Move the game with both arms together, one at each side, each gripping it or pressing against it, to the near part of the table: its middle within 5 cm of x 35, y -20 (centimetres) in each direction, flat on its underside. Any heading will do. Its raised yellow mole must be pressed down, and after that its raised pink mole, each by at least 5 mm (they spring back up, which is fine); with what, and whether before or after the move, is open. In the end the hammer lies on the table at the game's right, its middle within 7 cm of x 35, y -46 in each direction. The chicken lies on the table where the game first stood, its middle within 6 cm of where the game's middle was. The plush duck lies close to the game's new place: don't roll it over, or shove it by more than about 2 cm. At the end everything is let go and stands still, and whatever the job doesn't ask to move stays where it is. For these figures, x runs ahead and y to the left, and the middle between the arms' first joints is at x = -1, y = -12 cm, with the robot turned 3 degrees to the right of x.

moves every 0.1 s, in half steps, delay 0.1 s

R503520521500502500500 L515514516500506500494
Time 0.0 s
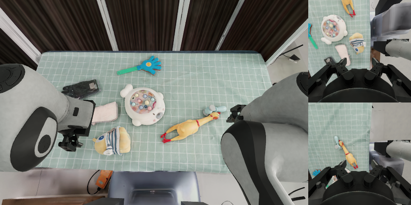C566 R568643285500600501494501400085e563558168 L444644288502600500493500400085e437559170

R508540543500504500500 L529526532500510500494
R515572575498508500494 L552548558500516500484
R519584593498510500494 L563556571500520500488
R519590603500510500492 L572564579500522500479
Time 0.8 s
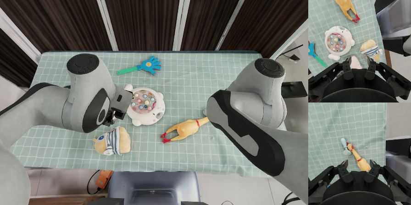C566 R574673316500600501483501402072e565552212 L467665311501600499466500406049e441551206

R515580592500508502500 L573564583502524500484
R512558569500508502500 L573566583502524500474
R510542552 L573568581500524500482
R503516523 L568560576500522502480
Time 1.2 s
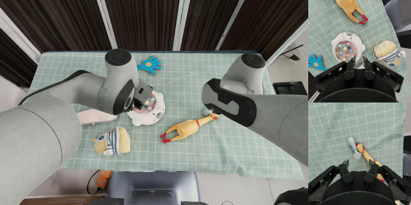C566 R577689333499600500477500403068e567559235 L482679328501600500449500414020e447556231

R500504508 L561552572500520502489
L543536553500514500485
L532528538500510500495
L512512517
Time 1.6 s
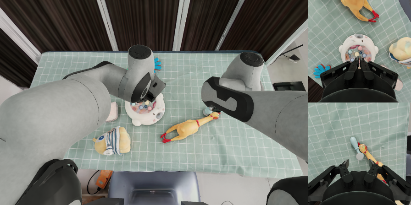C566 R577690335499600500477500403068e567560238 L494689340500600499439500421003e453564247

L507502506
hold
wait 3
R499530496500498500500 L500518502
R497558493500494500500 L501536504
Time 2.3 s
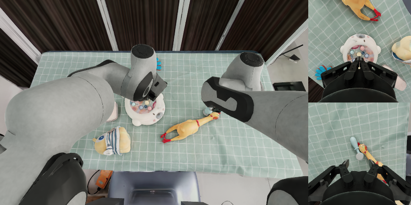C566 R577690334499600500477500403068e567561239 L495690341500600500438499422001e453566250

R499578496 L503550507
R501572502 L503550507
R501554504 L501534504
R501546504 L501526504
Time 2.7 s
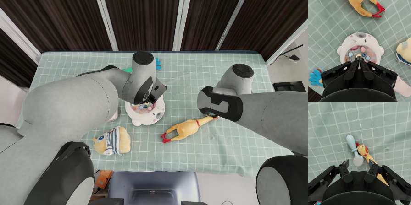C566 R577704333500600500480500402068e568565246 L495699342500600499438499422001e454569254

R501526504500500500460 L503518503
R501508502500500500460 L503516503
R501496502500500500460 L503512503
R502498500500500500460 L501510504
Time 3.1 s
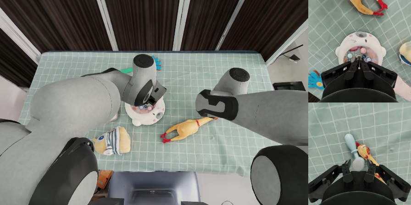C566 R577709334500600500480500402051e568567249 L495702342500600499438499422001e455570255

R502500500498500500460 L501490504
R502502500500500500462 L501470504
R501474502500500500466 L504458493
R500446500500500500467 L509460481
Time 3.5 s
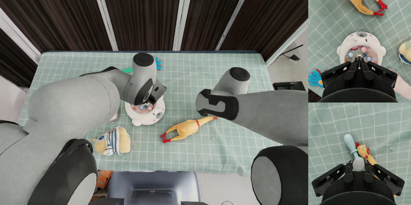C566 R577708334500600500479500402033e568566248 L495699342500600500438500422001e455569254

R500428498498500500467 L519486463
R501436496 L524504452
R500474498 L517522465
R500496498 L508528485
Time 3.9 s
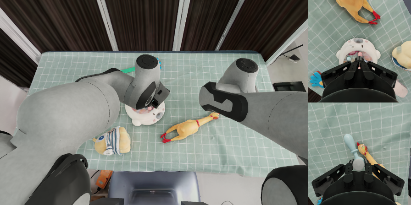C566 R577696334499600500479500402033e568562242 L498696335499600499437499422001e455566250

L500528502
L501524504
L503516505
L501514504
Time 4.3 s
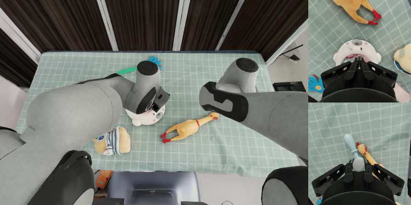C566 R577696333499600500479500402033e568562241 L498701334500600499438499422001e456567251

L501514502
L501516502
L501510502
L501508502
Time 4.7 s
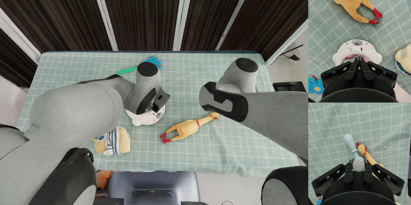C566 R577696334500600500479500402033e567561240 L498703334500600499438499422001e456568252

L501508502
L501508502
L501508502
L501508502
L501510502
L501508502
R499480485 L499484506
R501460469 L496458509
R501464434500482500490 L468444529500500500514
R503486410500464500490 L446450547498500500506
R503508382502456500490 L417484571498502500513
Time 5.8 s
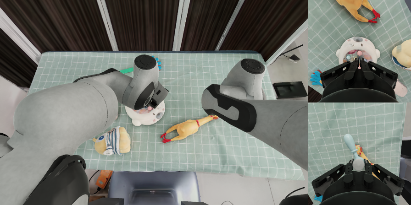C566 R577690325500600499489499401033e567557231 L494694338499600500438500422008e454566250

R504504369502456500490 L408502583
R503502373502452500490 L407510589500500498517
R504506386502448500490 L407506589499500498510
R505542417502470500490 L418504579499502498515
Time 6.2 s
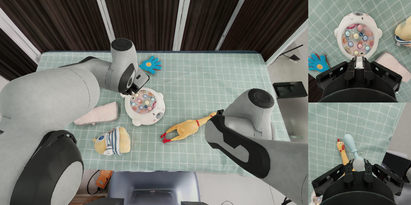C566 R578691299500600500524500403033e566552215 L474694355499600500437500422023e448570256

R505570435500494500490 L425502573498502500507
R502574474 L448504555500502500509
R503556497 L464502541
R502530509 L487502520
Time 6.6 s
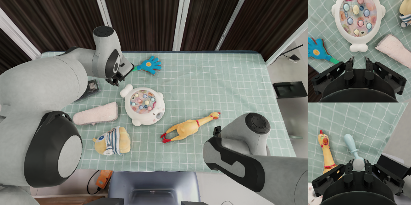C566 R578703288500600500531500405033e567552216 L459694368499600500437499423036e444575263

R501522502 L497502505
R500516502 L504502499
R500512502
R500508502501500502533
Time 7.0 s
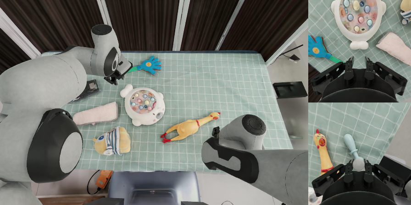C566 R578708288500600500531500405033e567554222 L458695369499600500436499423038e444577265

R500504502501500502533
R500502502500500500533
R500502502500500500526
R500502502500500500517
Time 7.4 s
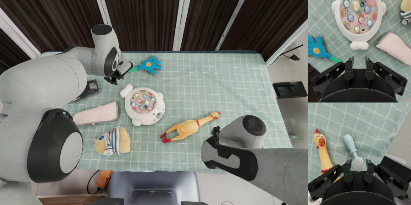C566 R578708288500600500531500405053e567554223 L458695369499600500436499423038e444577265

R500502502500500500509
hold
hold
hold
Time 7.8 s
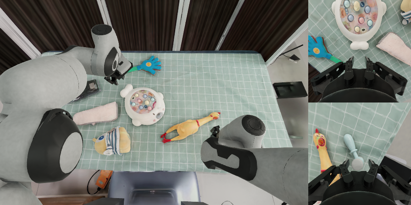C566 R578708288500600500531500405066e567554223 L458695369500600500436499423038e444577265

hold
R500472500
R500446500
R478416513
R455412526
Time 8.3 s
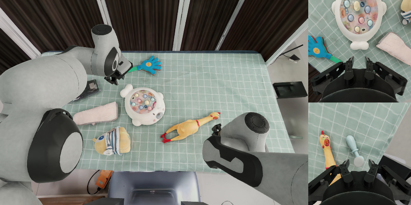C566 R578701289500600501531501405066e566553217 L458695369500600500436500423038e444577265

R413442553498498500511
R396472568498498501511
R395496570498500501513
R411494563498500501506
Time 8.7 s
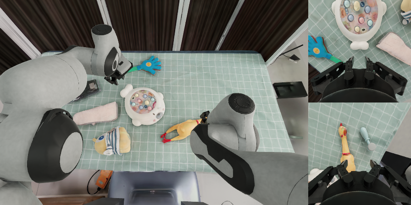C566 R560691301500600500532501405077e563552211 L458695369500600500436499423038e444577265

R436488546500500500507
R451490532
R481498512
R495500503
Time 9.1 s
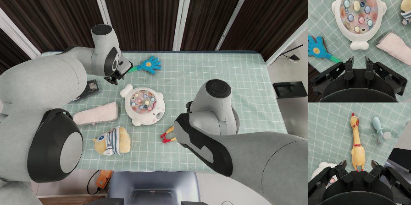C566 R548689310499600501532501405084e561553219 L458695369500600500436499423038e444577265

hold
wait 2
R500524500
R498546501
R497574503
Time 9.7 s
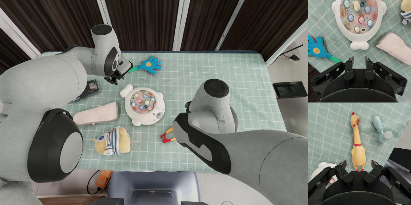C566 R547692310500600500532500405084e561554222 L458695369500600500436499423038e444577265

R497580503
R499566504
R499550504
R499536504
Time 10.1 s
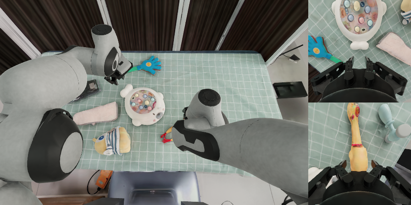C566 R547707310499600500532500405084e561558235 L458695369500600500436499423038e444577265

R500536502
R500522502500500500460
R500508502500500500460
R500496502500500500460
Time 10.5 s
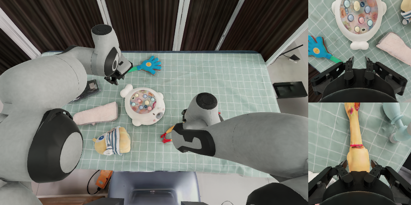C566 R547713310499600500532500405077e560561240 L458695369500600500436499423038e444577265

R500496500500500500460
R500500500500500500460
R500500500500500500460
R500472500500500500460
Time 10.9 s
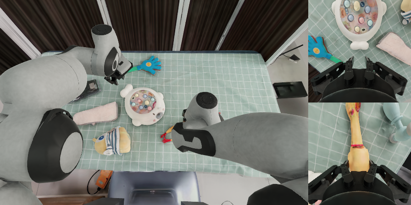C566 R547712310499600500532500405060e560561239 L458695369500600500436499423038e444577265

R500444500500500500460
R500430498
R499438496
R501474496
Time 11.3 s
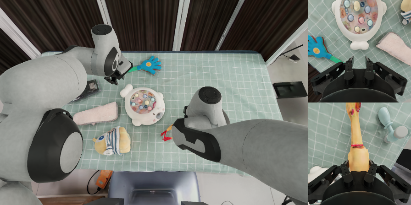C566 R547702310500600500532500405060e561557231 L458695369500600500436499423038e444577265

R500492498
hold
hold
hold
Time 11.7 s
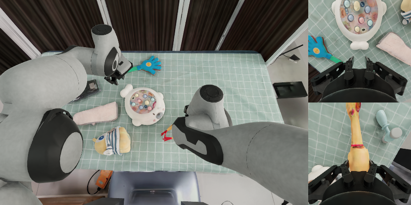C566 R547700310500600500532500405060e561556229 L458695369500600500436499423038e444577265

hold
R507500514500514500490
R516500528500526500490
R529500550500540500490
R536500558498552500490
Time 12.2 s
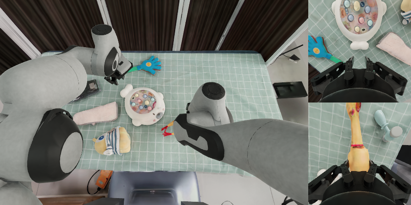C566 R549699314499600500519501402060e561557231 L458695369500600500436499423038e444577265

R538500565498558500490
R537500568498560500490
R533500561500560498490
R529502552499560498490
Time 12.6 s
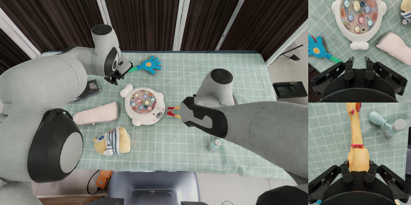C566 R557699327499600501475500403060e563561239 L458695369500600500436499423038e444577265

R521518542498544500490
R521534542498528500490
R516548526500512500490
R507548512
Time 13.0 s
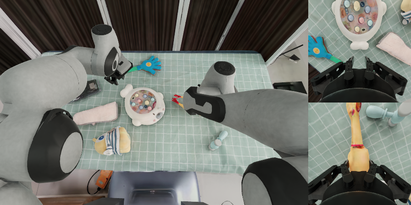C566 R562704336500600500449500414060e563565247 L458695369500600500436499423038e444577265

R500532502
R500520502
R500512502
R500512502
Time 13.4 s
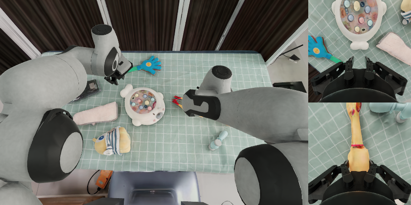C566 R563711336500600500448500414060e563569252 L458695369500600500436499423038e444577265

R500508502500500500525
R500502502500500500525
R500500502500500500525
R500500500500500500518
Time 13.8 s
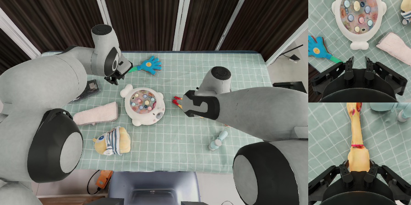C566 R563712337500600500448500414071e563569252 L458695369500600500436499423038e444577265

R500500500500500500510
hold
hold
hold
